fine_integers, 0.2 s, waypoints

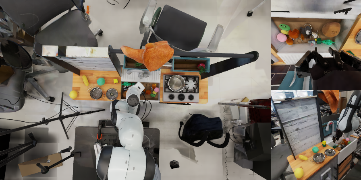R 652 -38 17, 31 5 -95, -9 100 2, 56. Camera 567 -58 1123, 5 -1 -100, 9 -100 1
65210,-3814,1713,-1222,28202,478,5565

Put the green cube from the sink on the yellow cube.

65498,-4587,-463,-427,28576,563,5598
